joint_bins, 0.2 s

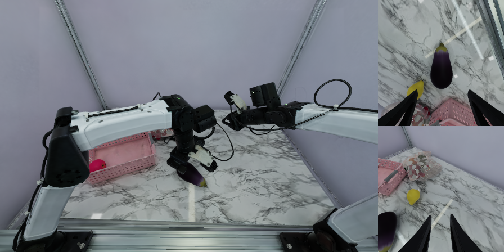R joints 28 89 65 -14 -9 -6, 391 -167 202, 63 50 -60, 62 -78 0, 30. L joints -61 128 123 -78 1 63, 225 -5 131, 6 -11 -99, -83 55 -11, 92. Camera -90 2 574, 76 -1 -65, 0 -100 2

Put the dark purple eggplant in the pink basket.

128 128 128 128 128 128 82 128 128 125 131 128 128 249
